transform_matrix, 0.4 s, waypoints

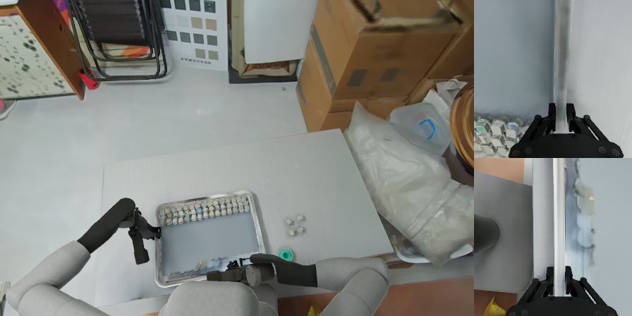R 205 -7 49, 12 42 -90, 96 19 21, 14. L 342 298 42, -5 -17 -98, -19 97 -16, 14. Camera 52 -44 1221, 50 1 -87, 2 -100 0
right matrix: -0.257 0.959 0.116 0.205 0.889 0.187 0.419 -0.007 0.380 0.211 -0.901 0.049; gripper: 0.014
left matrix: -0.980 -0.193 -0.047 0.342 -0.183 0.969 -0.167 0.298 0.078 -0.155 -0.985 0.042; gripper: 0.014

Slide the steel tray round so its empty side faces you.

right matrix: -0.255 0.962 0.102 0.196 0.885 0.189 0.425 -0.005 0.390 0.199 -0.899 0.070; gripper: 0.038
left matrix: -0.981 -0.186 -0.046 0.342 -0.175 0.969 -0.176 0.300 0.078 -0.165 -0.983 0.062; gripper: 0.038
